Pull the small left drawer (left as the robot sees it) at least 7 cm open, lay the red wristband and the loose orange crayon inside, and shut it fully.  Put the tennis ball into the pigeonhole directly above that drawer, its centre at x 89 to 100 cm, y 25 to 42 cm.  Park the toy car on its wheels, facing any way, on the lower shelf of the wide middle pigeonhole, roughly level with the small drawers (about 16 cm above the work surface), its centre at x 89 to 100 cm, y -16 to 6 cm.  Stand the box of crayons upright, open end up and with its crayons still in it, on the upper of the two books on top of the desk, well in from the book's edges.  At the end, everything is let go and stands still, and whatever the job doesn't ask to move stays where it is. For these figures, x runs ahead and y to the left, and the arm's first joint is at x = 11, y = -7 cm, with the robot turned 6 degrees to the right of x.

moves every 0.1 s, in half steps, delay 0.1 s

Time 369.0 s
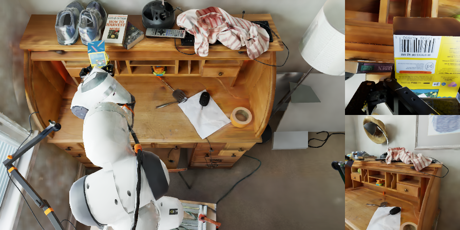C563 R419695419495536593400506492075e470629271

R555348556543516506490
R549358550541514507490
R543378541535512505490
R536394537531510503490
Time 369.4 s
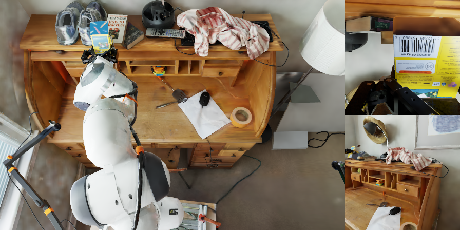C563 R426677428500517599400503499075e471629271

R527424524522508502490
R519448514516506501490
R515464507510506499490
R513470501508504498490
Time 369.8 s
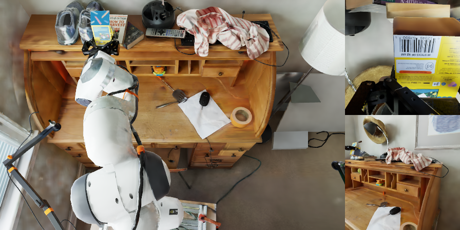C563 R428669432502509600400501502075e471629271

R512470500508504498490
R513470499508504498490
R509472496507504497490
R506480494
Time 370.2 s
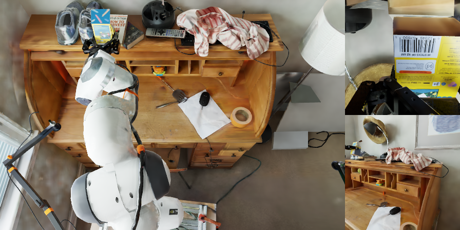C563 R429667433503507600400501503075e471629272

R503486492
R501492491
R503496492
R503500492
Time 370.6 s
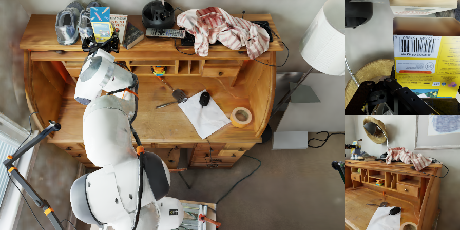C563 R429665433504505600400501504075e471629271

R504504493
R503508495
R503508495
R502506497
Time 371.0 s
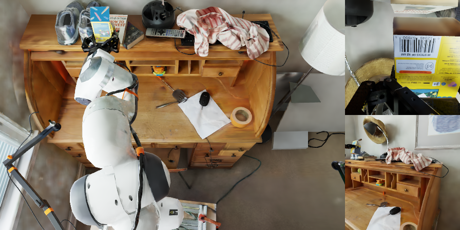C563 R429665432504505600400502504075e471629271

hold
hold
hold
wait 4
R501500517506500502490
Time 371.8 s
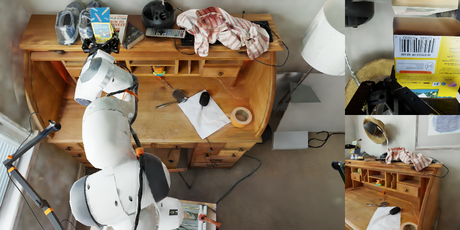C563 R430665432504505600400502504075e471629270

R500498533511500502490
R499500561521498501490
R494504588527496503490
R488508580521494504490
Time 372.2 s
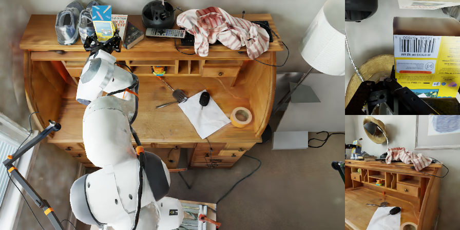C563 R432664435506499600400503506075e471629272

R483510595521494504490
R481506606524492503490
R480502589521492504490
R479508593521492504490
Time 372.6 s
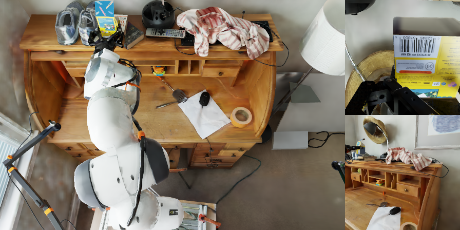C563 R433664444507487599400502507075e470631282

R479512598521492504490
R479516590518492502490
R477524582513492501490
R477530563508492503490
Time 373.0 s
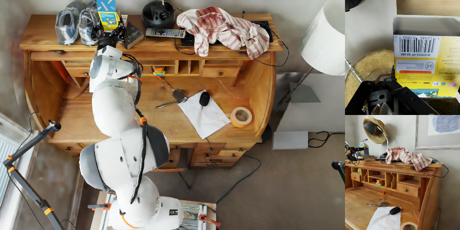C563 R434665454507478597400501508075e470634291

R476530549505492503490
R476524534503492502490
R475520525503492502490
R476514520503492502490
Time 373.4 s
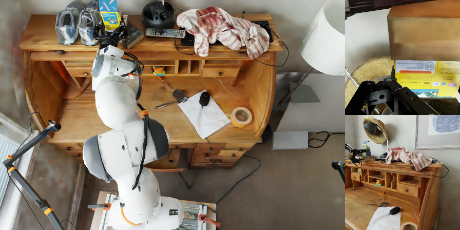C563 R434669458507476597400501508075e470637297

R477512518502492501490
R477510518502492501490
R479510518502492501490
R479510518502492501490
R479510518502492501490
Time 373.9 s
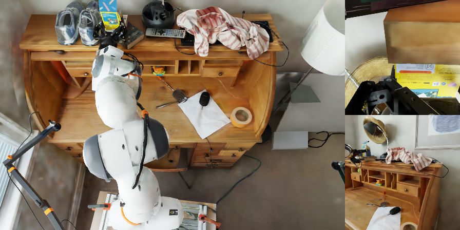C563 R433669459507476597400501508075e470637298

R481510519502492501515
R486510515500494500515
R491510511500496500515
R497510505497498501509
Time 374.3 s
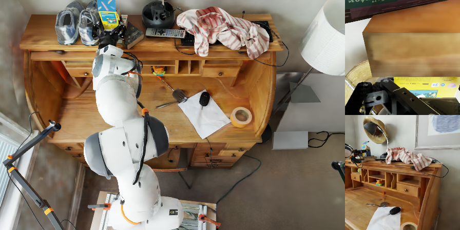C563 R431669460504474597400500504084e470638299

R502512501
R504508498
R504506498
R502504497
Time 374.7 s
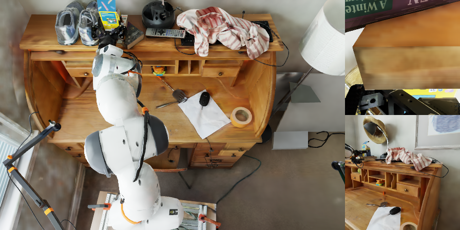C563 R431670461504474597400500504090e470638301

R502504497
R500502496
R500500496
R499502478
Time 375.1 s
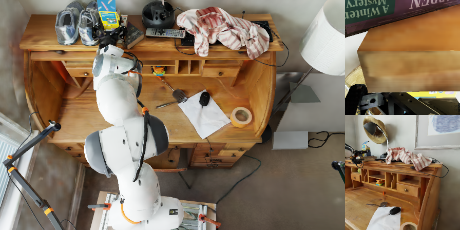C563 R431670461504475597400500504090e470638300

R499504460
R500510432
R503514409
R506508412
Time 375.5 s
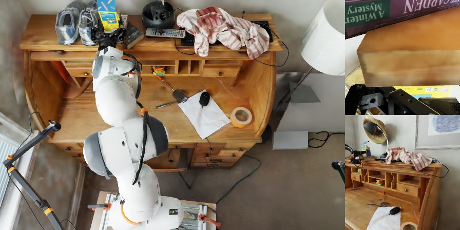C563 R430672459502477597400500502090e470637299

R507506410
R511504415504506500500
R511504422504506500500
R511504429504506500500
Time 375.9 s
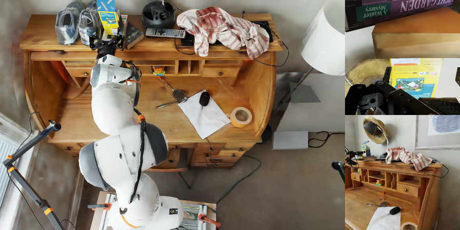C563 R429674449501477597400501501090e469634292

R513500442504506500500
R513500449504506500500
R513498454503506502500
R511498457505506503500
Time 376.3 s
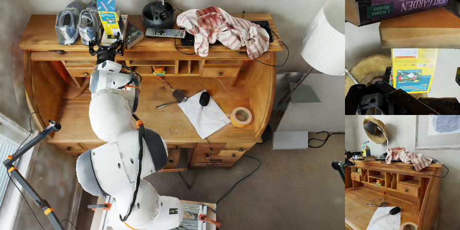C563 R429675444501477597400501501090e469632287

R509498456506506502500
R508498458504506500500
R509500459504506500500
R511496464504506500500
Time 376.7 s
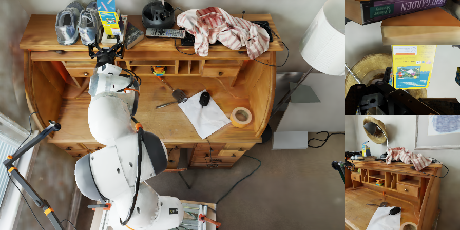C563 R429676441501477597400501501090e469632285

R511494471504506500500
R510494476504506500500
R509494478504506500500
R510496480503506502500
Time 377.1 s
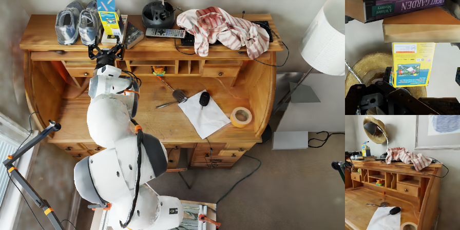C563 R429676439501477597400501501090e469631283

R510496480503506502500
R506496483504506500500
R506496487
R506498494
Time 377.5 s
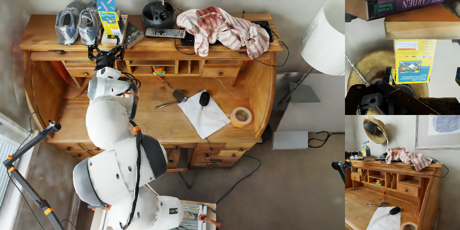C563 R429675437503476597400499503090e469631282

R506500499
R505500503
R502500504
R500500504
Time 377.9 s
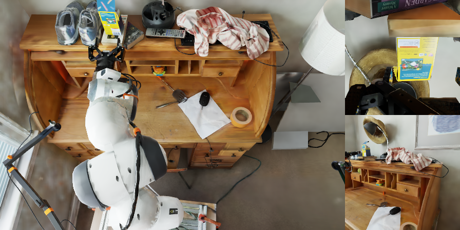C563 R430675436504475597400500504090e469631281

R498500503
R498500503
R498500503
R498500503
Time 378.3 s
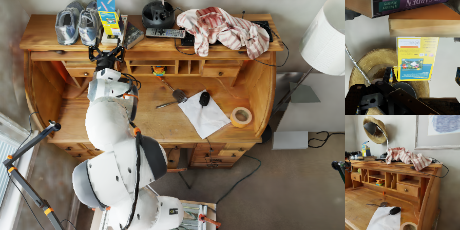C563 R430675436504475597400500504090e469631281

R498500503
R498500503
R500500504
R500500504
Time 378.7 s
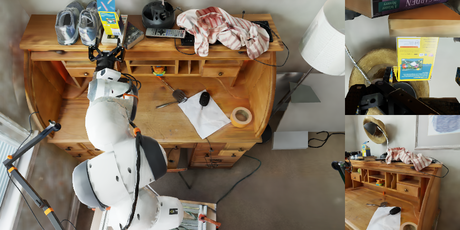C563 R430675436504475597400500504090e469631281

R500500504
R500500504
hold
hold
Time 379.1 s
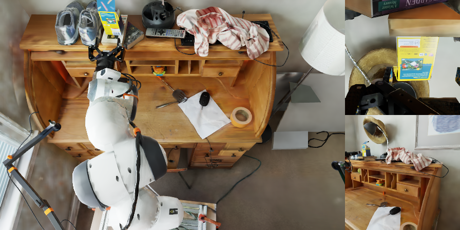C563 R430675436504475597400500504090e469631281

R498502503
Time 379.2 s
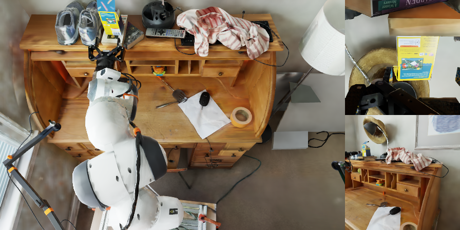C563 R430675436504475597400500505090e469631281

done
